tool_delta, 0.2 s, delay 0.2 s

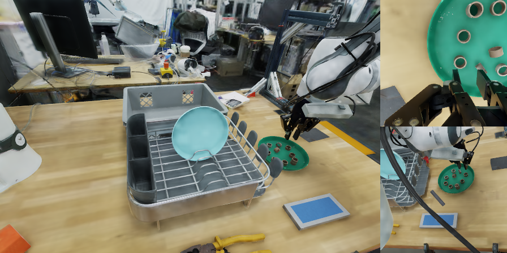R 406 416 546, 0 100 0, -100 0 -1, 28. Camera 480, 3 58 81, 100 -5 0

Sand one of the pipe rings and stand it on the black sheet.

R500497500500500500501
